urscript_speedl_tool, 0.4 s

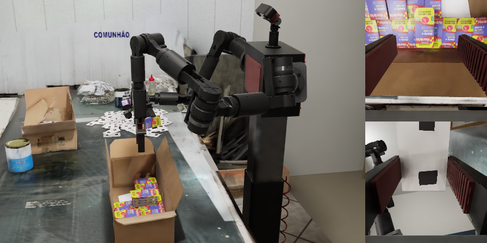R -130 646 1772, 29 11 -95, 9 99 15, 49. L -149 595 1379, 0 100 0, -18 0 98, 66. Camera 862, 0 34 94, 100 0 0

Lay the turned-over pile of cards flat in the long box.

speedl(in_tool([0.142, -0.129, -0.058, 0.92, 0.45, -0.18]), a=5) # right
rq_move(140) # right
speedl(in_tool([0.000, 0.000, 0.000, 0.00, 0.00, 0.00]), a=5) # left
rq_move(51) # left
